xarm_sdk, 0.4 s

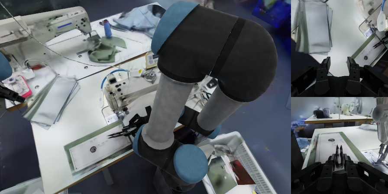R 274 -71 36, 22 94 -27, 97 -23 0, 18. L 482 255 291, 2 -30 -95, -69 -70 20, 38. Camera -28 -13 810, 47 -25 -85, -47 -88 0
right.set_servo_cartesian([273.7, -71.0, 35.7, -179.0, -74.3, 76.0])
right.set_gripper_position(180)
left.set_servo_cartesian([481.7, 254.5, 290.6, 167.9, -12.9, -41.9])
left.set_gripper_position(379)

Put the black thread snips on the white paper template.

right.set_servo_cartesian([268.7, -44.8, 24.4, -179.9, -74.1, 79.8])
right.set_gripper_position(4)
left.set_servo_cartesian([481.6, 254.7, 290.5, 167.9, -12.9, -41.9])
left.set_gripper_position(378)
